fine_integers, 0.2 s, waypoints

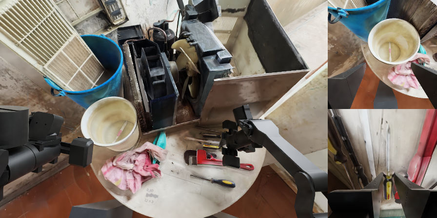R 349 -206 33, -2 24 -97, -100 8 4, 16. L 264 287 294, 55 -5 -84, -9 -100 0, 85. Camera 158 24 728, 45 4 -89, 9 -100 0
34929,-20647,3328,-20116,21919,2861,1597,26355,28747,29364,29800,-1396,8892,8495

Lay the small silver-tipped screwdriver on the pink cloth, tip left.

34976,-20642,5292,-20116,21837,2850,0,26330,28759,29381,29800,-1390,8895,8598
